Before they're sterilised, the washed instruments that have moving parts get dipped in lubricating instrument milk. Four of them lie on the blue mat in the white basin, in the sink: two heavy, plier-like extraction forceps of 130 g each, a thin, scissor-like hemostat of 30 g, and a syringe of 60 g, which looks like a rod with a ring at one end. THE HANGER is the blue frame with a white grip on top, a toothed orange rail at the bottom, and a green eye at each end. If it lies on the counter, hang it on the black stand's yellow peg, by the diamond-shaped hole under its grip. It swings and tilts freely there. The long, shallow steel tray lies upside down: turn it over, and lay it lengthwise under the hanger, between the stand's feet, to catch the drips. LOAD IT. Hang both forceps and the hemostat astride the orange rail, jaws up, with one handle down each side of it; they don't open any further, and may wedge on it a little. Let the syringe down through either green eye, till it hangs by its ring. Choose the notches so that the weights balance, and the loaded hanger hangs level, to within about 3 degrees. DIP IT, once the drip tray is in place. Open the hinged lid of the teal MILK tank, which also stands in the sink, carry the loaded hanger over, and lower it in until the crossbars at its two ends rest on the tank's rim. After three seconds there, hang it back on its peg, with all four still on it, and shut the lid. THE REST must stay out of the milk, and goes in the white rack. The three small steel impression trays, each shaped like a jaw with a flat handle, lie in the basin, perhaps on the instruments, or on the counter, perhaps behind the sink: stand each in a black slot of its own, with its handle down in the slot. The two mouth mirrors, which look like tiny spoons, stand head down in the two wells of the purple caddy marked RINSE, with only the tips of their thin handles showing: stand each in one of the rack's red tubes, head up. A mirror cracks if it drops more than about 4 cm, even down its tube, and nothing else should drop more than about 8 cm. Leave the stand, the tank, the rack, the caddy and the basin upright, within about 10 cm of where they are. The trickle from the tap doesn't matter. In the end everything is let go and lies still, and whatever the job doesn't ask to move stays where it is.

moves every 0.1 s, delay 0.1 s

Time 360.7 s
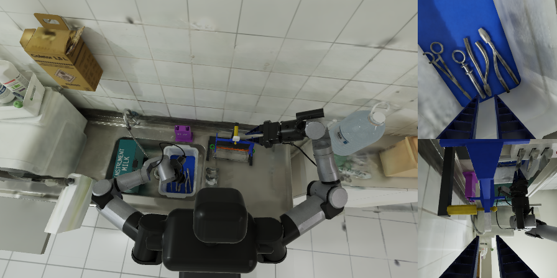C569 R541720338421561510488501401025e613705273 L456809306511599507591492460024e392729277

L498518491502490504500e503503502
L499516492502491503500e503503503
L499514493503491502500e503502502
L500512493503493501500e502502501
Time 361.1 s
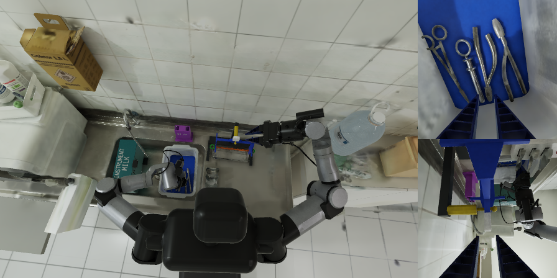C569 R541720338421561510488501401025e613705273 L455815303505599511596498473024e393730277

L501509494502495501500e502502502
L501507495501496501500e502501502
L501504496501497500500e501501501
L501502498e500500500
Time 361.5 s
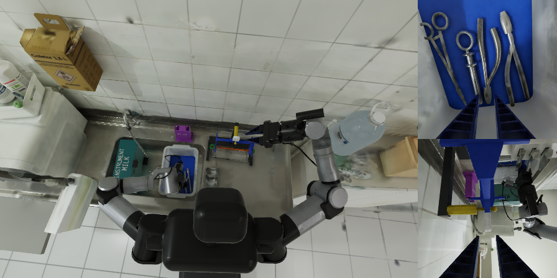C569 R541720338421561510488501401025e613705273 L455819301503599515598500481024e394731278

Le500500500
hold
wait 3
L500502500
L501503500
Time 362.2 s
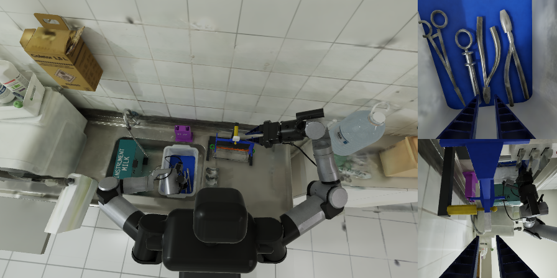C569 R541720338421561510488501401025e613705273 L455819301503599515598500481024e394731278

L500504500
L500504500
L500504500
L501504500
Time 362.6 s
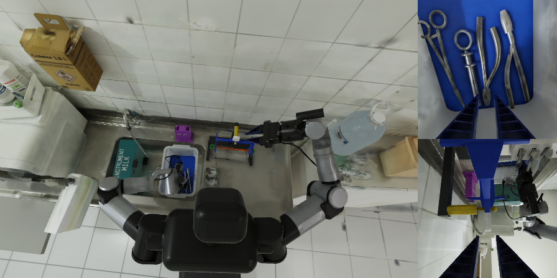C569 R541720338421561510488501401025e613705273 L455821301503599515598500482024e394731278

L500502500
L500502500
L500503501
L500504501
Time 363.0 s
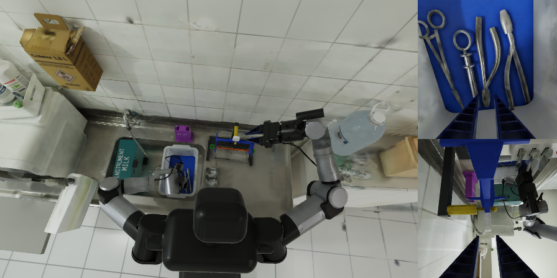C569 R541720338421561510488501401025e613705273 L456821301503599515598500482024e394732278

L501504500
L501504500
L500504500
L500504500
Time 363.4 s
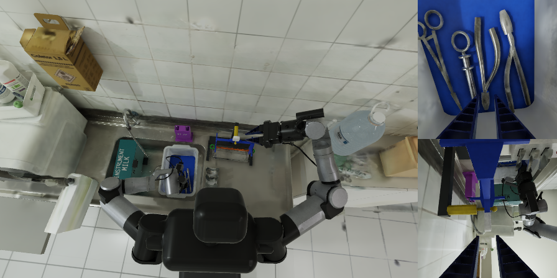C569 R541720338421561510488501401025e613705273 L456823302503599515598500482024e395733278

L500504500
L500504500
L500504500
L500504500
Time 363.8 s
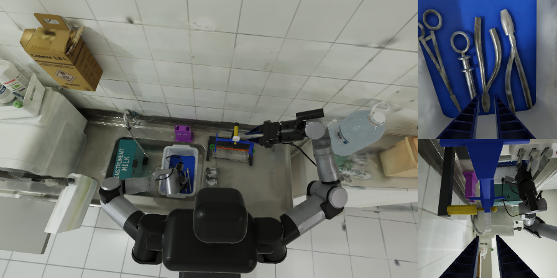C569 R541720338421561510488501401025e613705273 L456824302503599515598500482024e395733278

L500504500
L500503500
L500503500
L500504500
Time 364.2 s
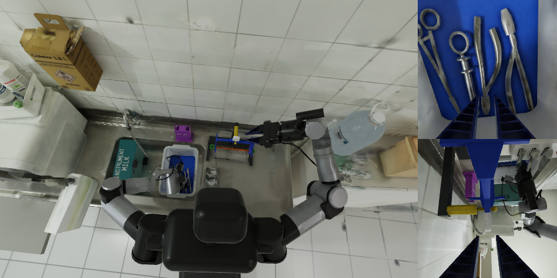C569 R541720338421561510488501401025e613705273 L456825302503599515598500482024e395734278

L500504500
L500504500
L500504500
L500504499
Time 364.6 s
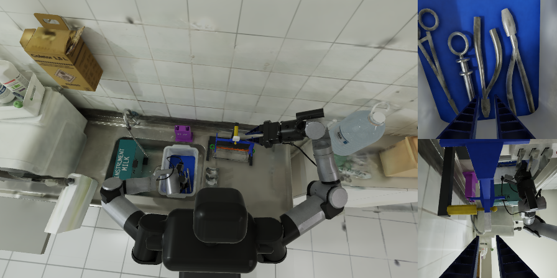C569 R541720338421561510488501401025e613705273 L456826302503599515598500482024e395735278

L500503499
L500503500
L501503500
L500504500
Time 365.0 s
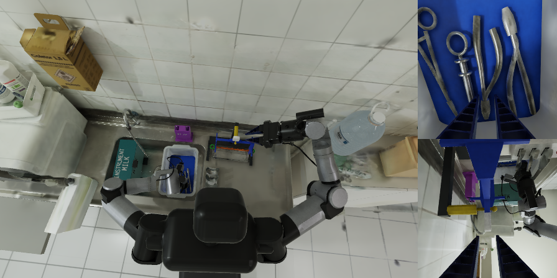C569 R541720338421561510488501401025e613705273 L456827302503599515598500482024e396735278

L500504500
L500504500
L500504500
L500503499
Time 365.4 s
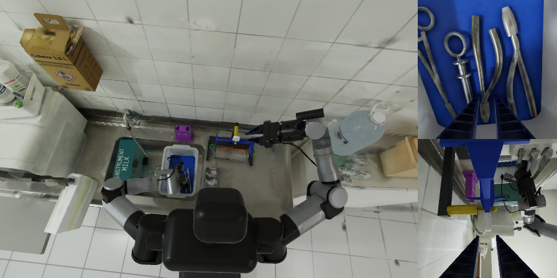C569 R541720338421561510488501401025e613705273 L456828302503599515598500482024e396736278

L500500500
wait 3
L500500500500500500477
L500500500500500500477
L500500500500500500489
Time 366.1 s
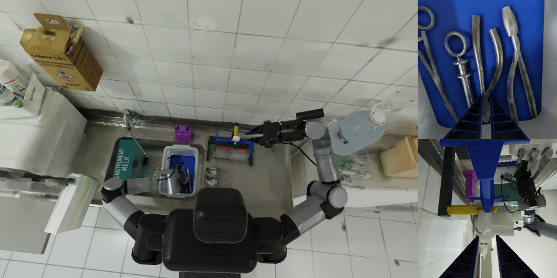C569 R541720338421561510488501401025e613705273 L456828303503599515598500481012e396735278

L500500500500500500489
L500500500500500500489
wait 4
L500479499
L500458497
L502447501
L502447500
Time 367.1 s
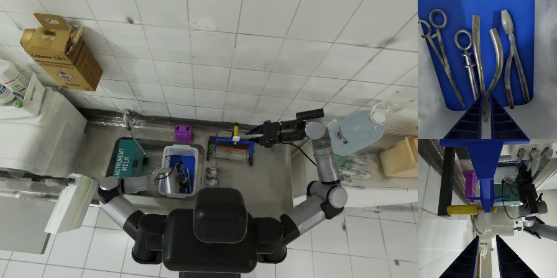C569 R541720338421561510488501401025e613705273 L456815301503599514598500482012e394729279

L502447501
L502447502
L505448507
L508448511
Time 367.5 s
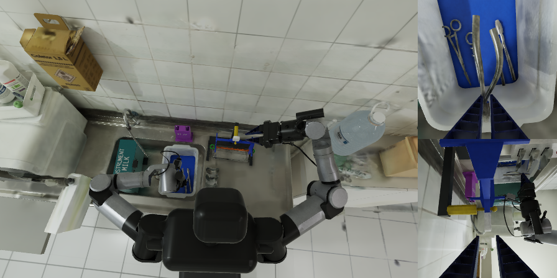C569 R541720338421561510488501401025e613705273 L456794301503599513598500482012e393718282

L514451516
L518454520
L522455523
L523456524e523473520
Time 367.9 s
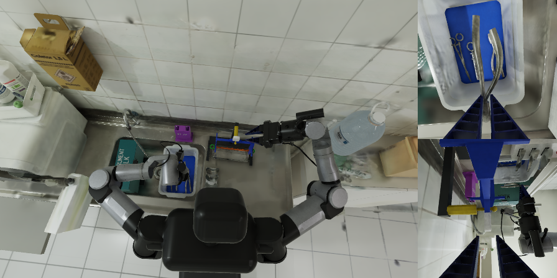C569 R541720338421561510488501401025e613705273 L463775307503599514598500481012e398709288

L514474516e513479511
L503491507
hold
hold
